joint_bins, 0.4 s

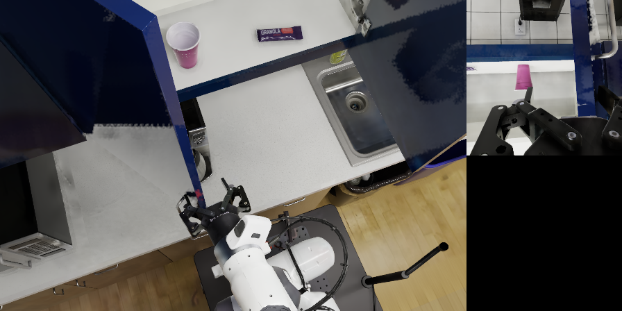R joints 6 -82 19 -136 7 119 14, 219 183 770, 90 10 -43, -10 99 2, 88. Camera -46 209 1693, 32 -12 -94, -34 -94 0

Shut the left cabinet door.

126 137 113 124 120 137 119 255
